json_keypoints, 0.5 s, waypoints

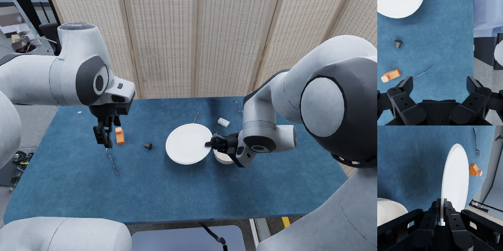R 434 -74 123, 34 72 -60, 8 61 79, 4. L 325 248 302, -2 1 -100, -100 2 2, 85. Camera -102 16 808, 69 0 -73, 2 -100 2
{"right": {"points": [393.3, -160.8, 195.4, 433.1, -81.3, 113.9, 434.9, -66.4, 133.0]}, "left": {"points": [326.9, 246.8, 422.3, 272.4, 249.0, 303.2, 377.3, 246.9, 301.4]}}

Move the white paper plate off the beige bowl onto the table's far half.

{"right": {"points": [505.7, -27.1, 151.2, 568.8, 42.5, 75.9, 576.1, 51.2, 92.7]}}
